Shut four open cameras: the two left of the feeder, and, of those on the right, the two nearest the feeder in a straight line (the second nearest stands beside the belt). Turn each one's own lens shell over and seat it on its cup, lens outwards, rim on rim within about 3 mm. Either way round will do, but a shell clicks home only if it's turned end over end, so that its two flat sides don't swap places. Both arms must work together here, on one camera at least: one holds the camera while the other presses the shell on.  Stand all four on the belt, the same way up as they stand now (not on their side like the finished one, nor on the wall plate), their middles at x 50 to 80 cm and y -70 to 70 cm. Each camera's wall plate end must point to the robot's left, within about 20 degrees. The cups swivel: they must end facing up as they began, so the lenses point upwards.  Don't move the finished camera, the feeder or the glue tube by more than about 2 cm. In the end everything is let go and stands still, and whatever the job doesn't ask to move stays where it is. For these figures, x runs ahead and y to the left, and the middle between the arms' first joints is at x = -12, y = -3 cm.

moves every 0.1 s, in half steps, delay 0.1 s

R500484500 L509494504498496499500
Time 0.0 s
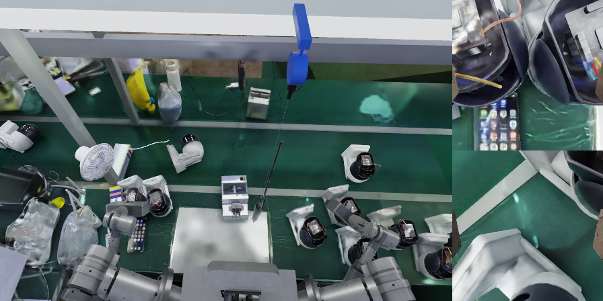C557 R623791369499582558577537448078e599784258 L406792376504583555600497497078e396784265

R503468497 L522478514500492500500
R492450508508490501500 L548462526496478500500
R486440518514480502500e542508523 L564452533488466501500
R470456533527460503500e535500485 L571446536487460501500
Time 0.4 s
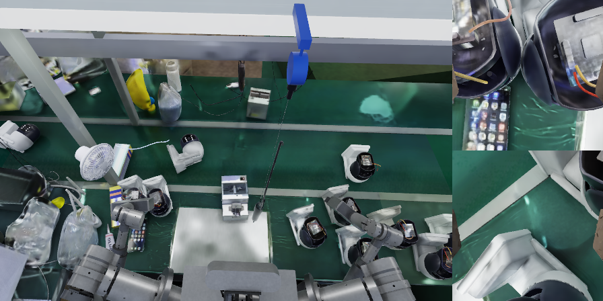C557 R620782371493578562580541456078e602785261 L413788378495588548599498516078e403786280

R461474544540444505500 L566446534487454501500
R455486546542442508500 L550466526491464500500
R452484549543440506500 L536482523496478500500
R456486544539444506500 L516502514498490499500e498494525
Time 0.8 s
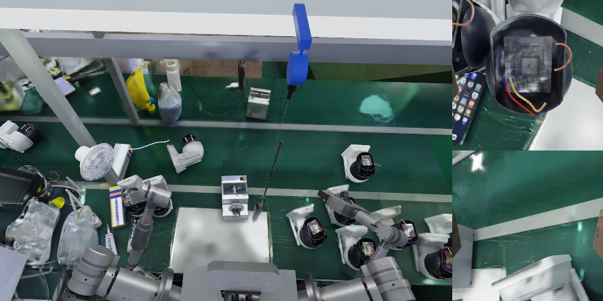C557 R610776381460556573586549509078e608785259 L422783382483592535591501542078e414786303

R463486538536450507500 L506510511e477500503
R474486528526466505500 L498510505
R486490518514480504500 L499504506
R495496506506490501500 L501500507
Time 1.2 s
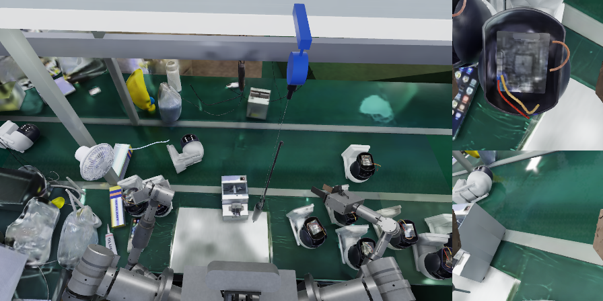C557 R604774388439540569578548541078e613786262 L423786383483592535590500543078e414786304

L504498506
L504496506e487498505
L502494505e486498507
L499492506
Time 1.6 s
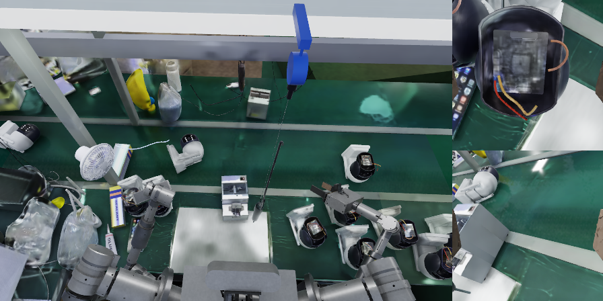C557 R604774388439540568577547542078e614786264 L423786383483592535590500543078e412786304

L504494506
L504494506
L501496503
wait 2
R488498503502496501500 L497506507504502500500
R475496506506492501500 L491514511506502501500
R445494515514482502500 L481532518509504500500
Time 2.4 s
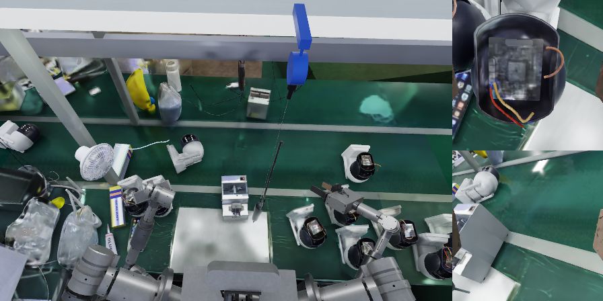C557 R602774388437539568577546545078e614786266 L423788385483591538591499542078e410786301

R420492521518474504500 L477542527513508499500
R396488528524466506500 L481540518509506500500
R382486533528460506500 L487534510
R378486533528460506500 L493528506
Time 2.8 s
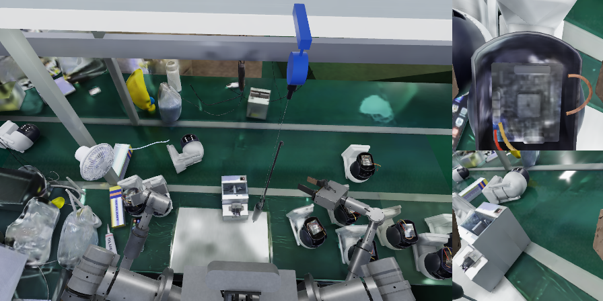C557 R582772394421526556561537570078e611787274 L419795389485588545592496538078e405787292

R378486533528460506500 L498526505
R378486533528460506500 L498518504
R378484533528460506500 L499510502
R379484531529460504500 L500502500502500501487
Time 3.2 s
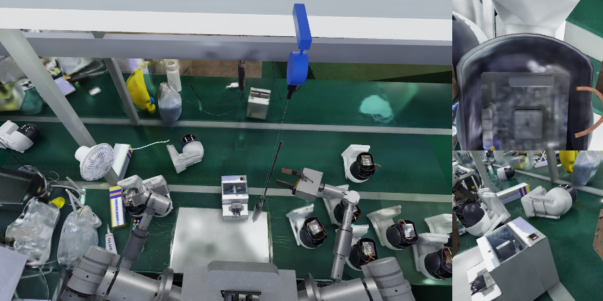C557 R556770401407512534536522591078e607786290 L419798391485588545592496538078e404787290

R379484531529460504500 L500500500502500501487
R381484532528460506500 L500486496500500500493
R381484532528460506500 L501472492500500500493
R396486526524466504500 L503450488500500500493
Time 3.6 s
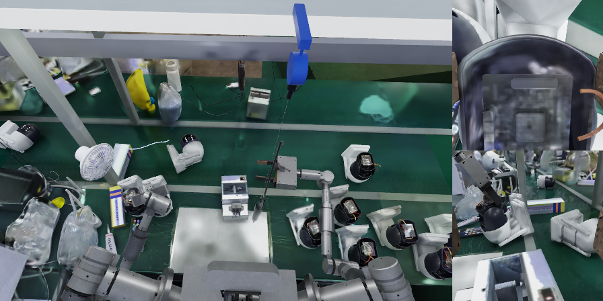C557 R531768407400505507507502600078e603780310 L419797389485588545592496538073e405787292

R414486521518474504500 L505430485
R442492511508486501500 L522442495499492497490
R462494503 L539460506500484496490
R478500499 L568468519499470493490
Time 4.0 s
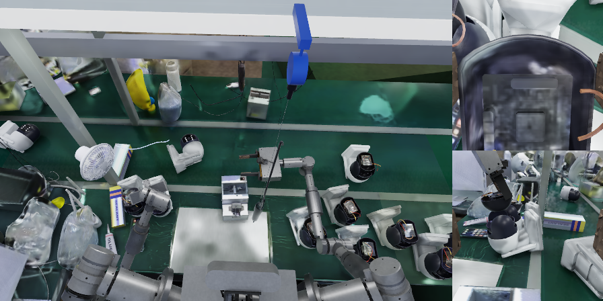C557 R518766409400504496495493600078e599774323 L422785388483589544590495544073e411785303

R489502500 L591470527495460491490e583474589
R494500499 L608468533496454489490e595462597
R494500499 L613466535496452489490
R496500500 L618464535496452489490
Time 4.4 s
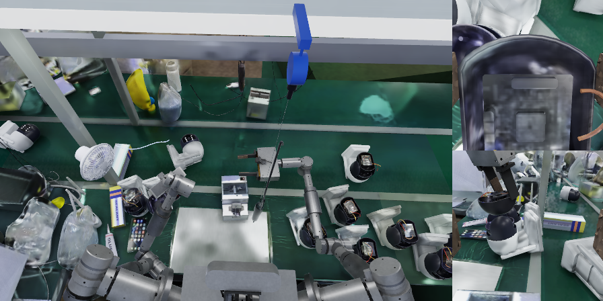C557 R516766409400503496496494600078e598774323 L443780394476591533569492572073e429779319

L616464534497450488504
L617464532495450487500e584428572
Re498500499 L571476518496474494490e530454555
L567474521498474495490
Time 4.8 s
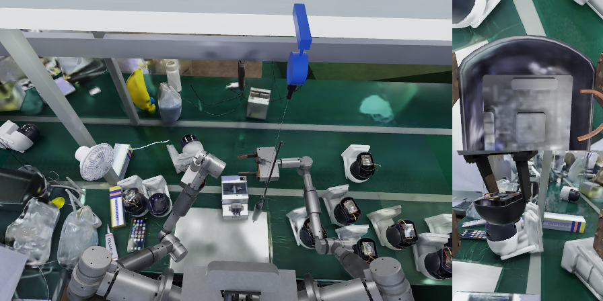C557 R516766409400504496495494600078e598774323 L464774399474594522543491590073e447767331

Re500500500 L545486516498478495504e523464532
L570476520499474493500
L595476527495456491490
L601468530496458489490
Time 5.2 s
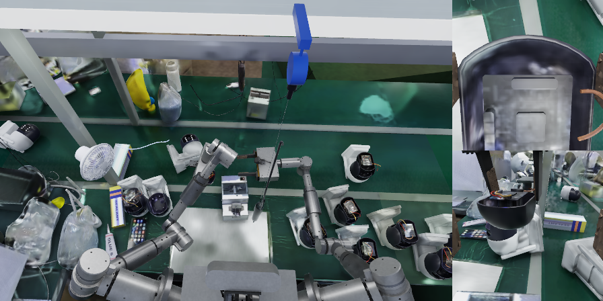C557 R516766409400504496495494600078e598774323 L478771404474596512515492599073e453756339

L588470524495464491504e540422542
L561480516498476495500e517444536
L536484512500486496490
L515492507499494497490
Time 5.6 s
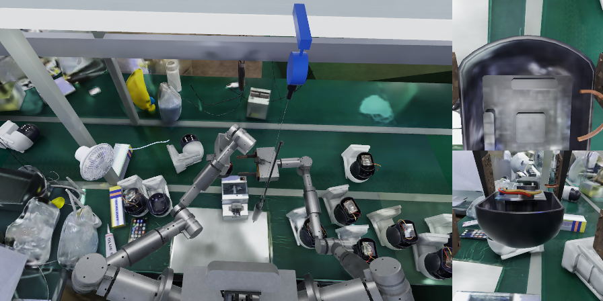C557 R516766409400504496495494600078e598774323 L492767407477597505496494600073e461744345

L504496502
hold
hold
hold
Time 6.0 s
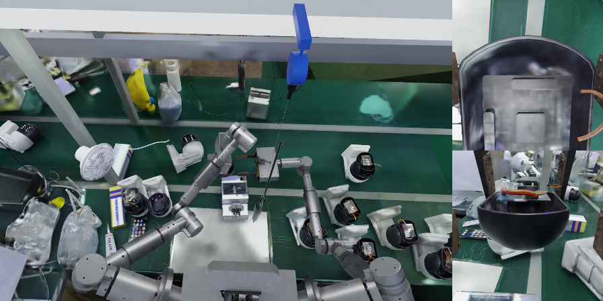C557 R516766409400504496495494600078e598774323 L492767407477597504495495600073e462743346

R486506498
R473512497
R465510495
R462508496
R462504496 L500500500500500500504
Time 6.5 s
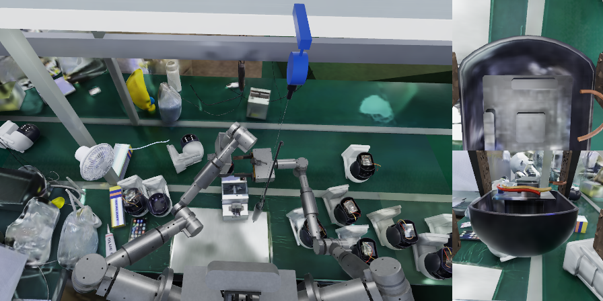C557 R510768409400503496496494600078e595773322 L492767407477597504495495600073e462743346

R464500497 L500500500500500500490
R469500497 L500500500500500500493
R474500499 L500500500500500500494
R483500499 L500500500500500500493
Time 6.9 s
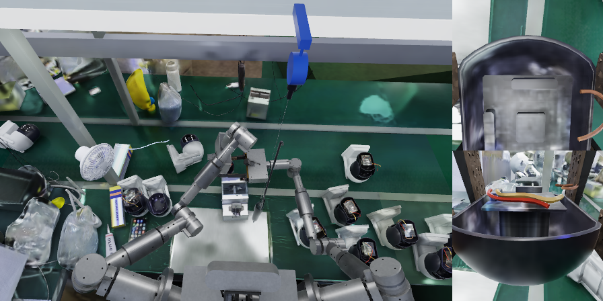C557 R503768409400503496496494600078e592773322 L492767407477597504495495600073e462743346

R492500499
R498502499500500500487
R498500499500500500487
R499500502500500500493
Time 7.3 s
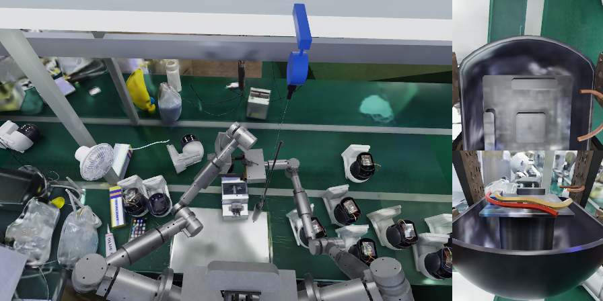C557 R502768408400503496496494600073e592773322 L492767407477597504495495600073e461743346

R500500500500500500493
R500500500502500501493
hold
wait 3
L500500500500500500514
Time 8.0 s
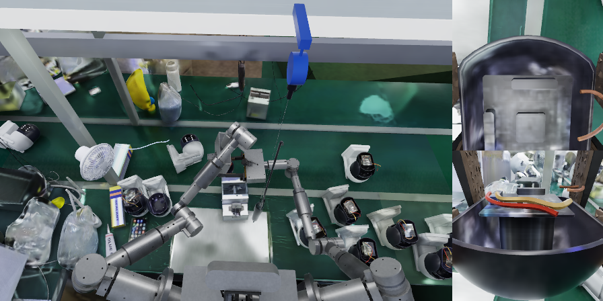C557 R502768408400503496496494600073e592773322 L492767407477597504495495600073e461743346

L499500502500500500506
hold
hold
hold
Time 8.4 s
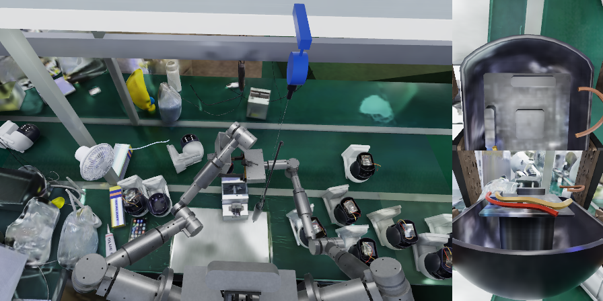C557 R502769408400504496495492600073e592773322 L492767407477597504495495600078e462743346

hold
L504486500
L508470497
L515442496
L518420495502504501500
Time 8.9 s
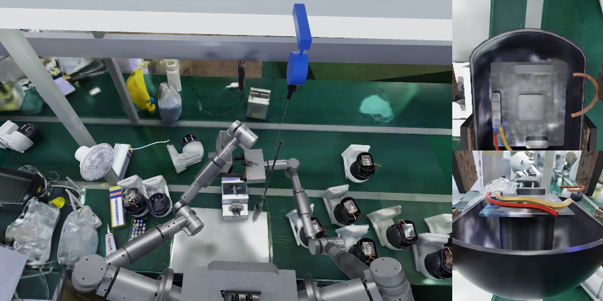C557 R502769408400504496495493600073e592773322 L494761407477597504496495600078e462740348

R500500500489500500490 L512436497502526501500e497468523
R500500500481500498490 L508464497499546502500e481492518
R498500499460502497490 L500486496498568504500
R498500499440502497490 L496494494501586503500
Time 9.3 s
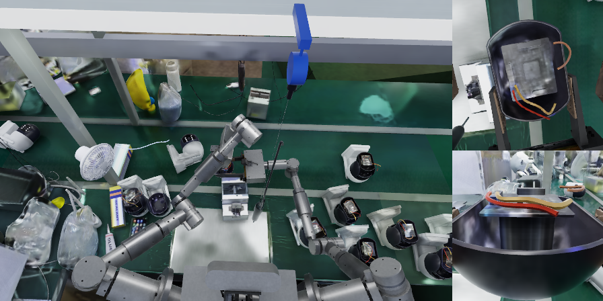C557 R502769408400504496496511599073e591772322 L496751406479597512530495595078e461736351

R500500500425502497490 L494498493501590503500
R502500501414502497490 L494498495498590504500
R500500500410504495490 L495498496498592504500e443522520
R498500499410504495490 L496498494499592502500e437518522
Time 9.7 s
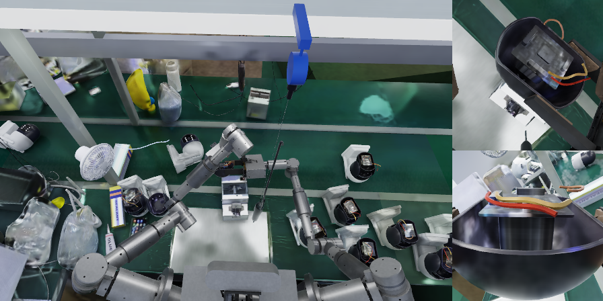C557 R502770409400504496500568573073e590772322 L496750405490597522584496554078e452742353

R498500499409502497490 L492500494502592505500
R500500500409502497490 L494500495503592508500
R500498500410504495490 L494502495510590513500
R500500500410504495490e480496496 L491504496519588517500
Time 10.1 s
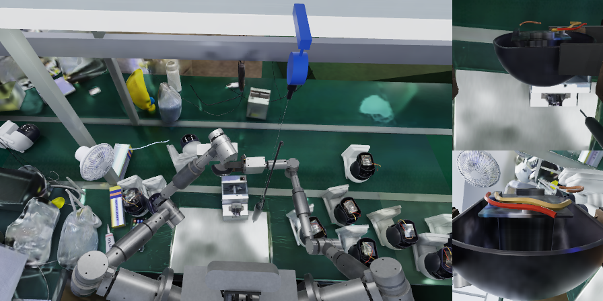C557 R502770408400504496504599512073e588772322 L495749404502596528599502486078e440745356

R500498500411504498490e479494497 L492508494521588521500
R498498499411502498490 L491508496521586521500
R499500497410502495490 L493508497522586519500
R500500500410504495490 L491508496522586519500
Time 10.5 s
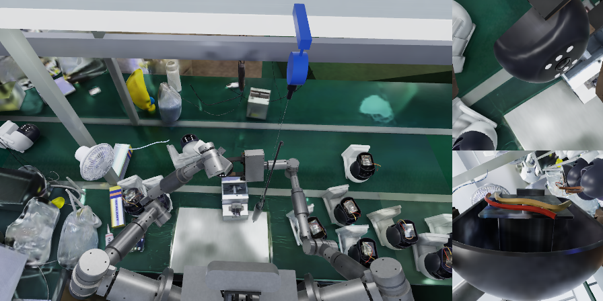C557 R502770408400504496506584446073e585771321 L494750403512591539567521429078e426748358

R500500500422504498490 L492508494521582521500
R500498500433502498490 L491508496520578518500
R498498499452500499490 L495506498516560514500e447508496
R498500499472500499490 L494506499511542509500e465506495
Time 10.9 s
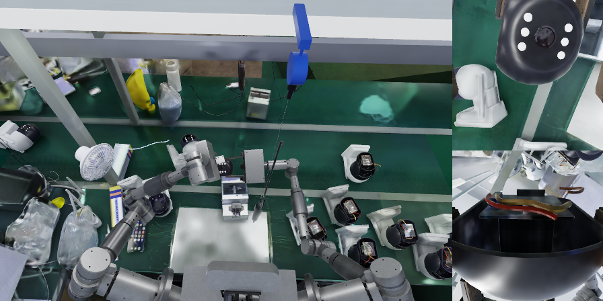C557 R502769408400504496505547412073e583770321 L492751402524587542516539410078e412749359

R500500500487500499490 L501512503505522504500
L503520508
L504514506
L502510505
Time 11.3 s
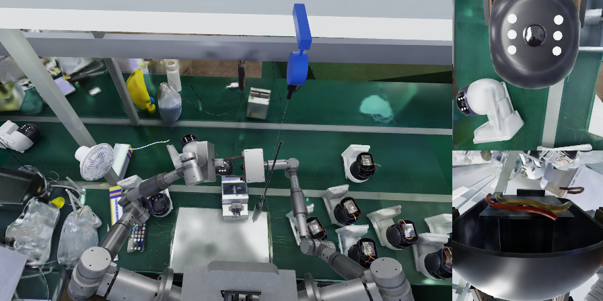C557 R502769408400504496506542409073e583770321 L493754402527587542506541409078e408750358

L500506504
L501504503
hold
hold
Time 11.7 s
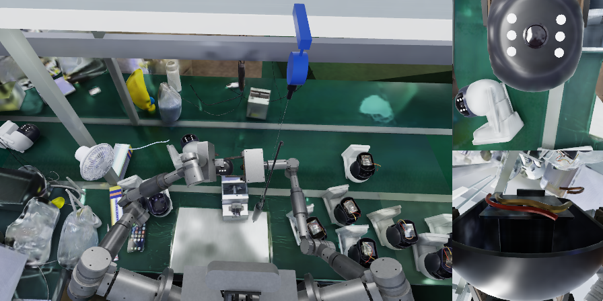C557 R502769408400504496506542409073e583770321 L494755403527587542506541409078e408750358

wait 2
L506512501499502502500
L513522501498502504500
L515528505496500505500
L517530506
L512528508
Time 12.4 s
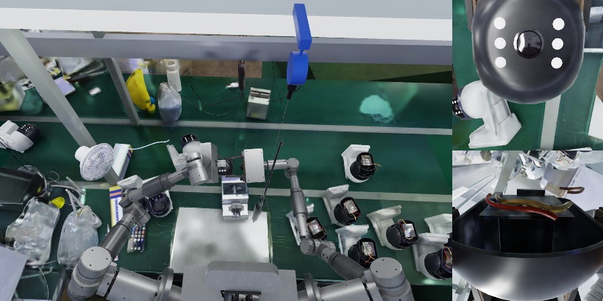C557 R502769408400504496506542409073e583770321 L496760404525588540505540408078e409751358

L509528510
L505520509
L502512505
L501506503500500500488
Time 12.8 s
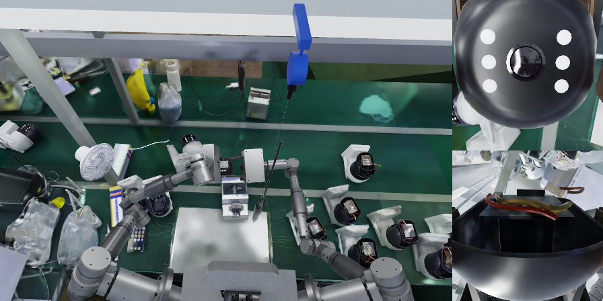C557 R502769408400504496506542409073e583770321 L498764405525588540505540408078e409752357

L500502500500500500488
L500500500500500500493
L500502500500500500493
L500500500500500500493
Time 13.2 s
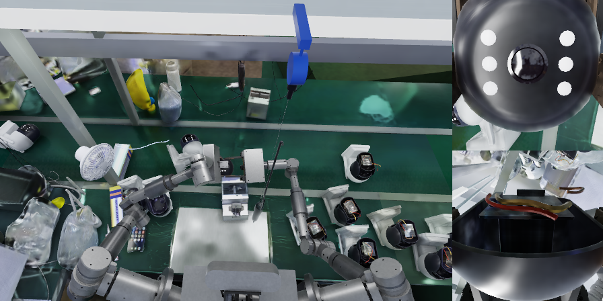C557 R501769408400504495506542409073e583770321 L498764406525588540505540408073e409752357

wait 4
R500500500500500500514
R500500500500500500506
hold
hold
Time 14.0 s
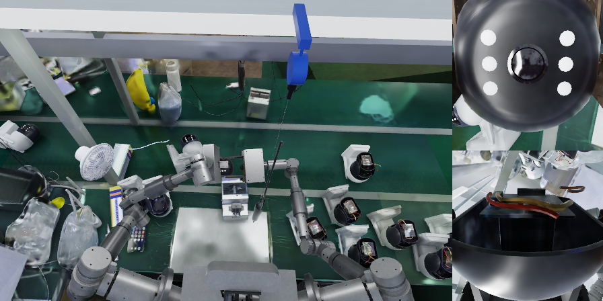C557 R501769408400504495506542409078e583770321 L498764406525588540505540408073e409752356

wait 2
R515500500
R530500500
R566498503
R601498505
